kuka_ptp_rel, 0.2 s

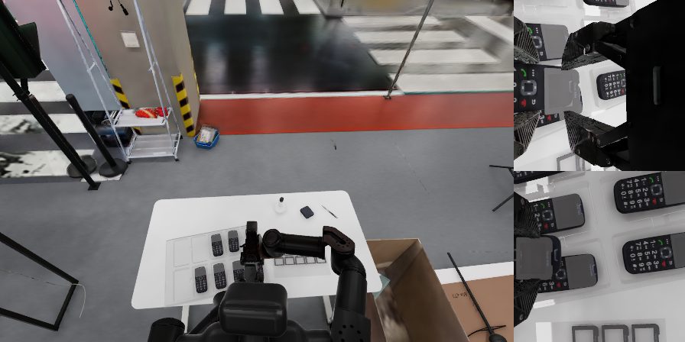R joints -77 -24 96 -98 -156 11 -78, 380 1 88, 4 -1 -100, -3 -100 1, 47. L joints 1 20 -47 -126 52 41 72, 351 6 62, 71 -3 -70, -4 -100 1, 54. Camera -55 1 1279, 65 -2 -76, -3 -100 1

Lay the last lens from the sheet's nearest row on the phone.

R: PTP_REL {A1 -1.08, A2 0.68, A3 2.19, A4 0.65, A5 -0.75, A6 -0.64, A7 1.87}
R: GRIP(37.3)
L: GRIP(30.4)
